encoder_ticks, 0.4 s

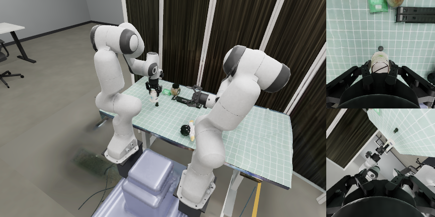R joints -64 17 67 -148 85 105 -64, 390 25 255, -2 100 0, -71 -1 -70, 85. L joints 13 -6 -7 -152 -1 146 -40, 420 295 142, 1 0 -100, 3 -100 0, 56. Camera -523 -323 910, 67 38 -63, 50 -87 0
1325,2242,2813,362,3017,3242,1317,85,2202,1978,1965,324,2035,3708,1597,56

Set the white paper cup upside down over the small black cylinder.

1326,2242,2813,362,3017,3242,1317,85,2202,2105,1964,409,2048,3735,1587,56
